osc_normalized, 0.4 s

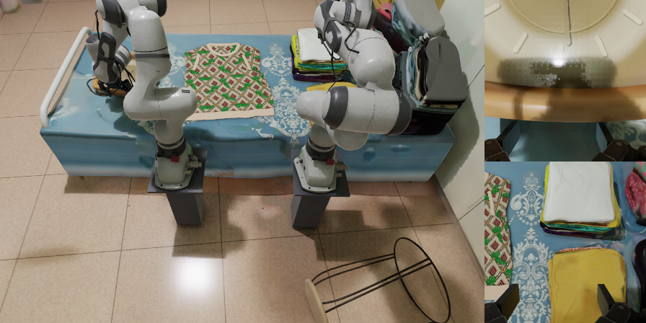R 347 -349 384, 45 0 -89, 3 -100 1, 88. L 379 640 39, 11 0 -99, 0 -100 0, 88. Camera -839 0 1162, 59 1 -81, 2 -100 0

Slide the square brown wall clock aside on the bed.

[0.000, 0.000, 0.000, 0.000, 0.000, 0.000, -1.00, 0.003, -0.003, -0.013, -0.003, -0.074, -0.003, -1.00]
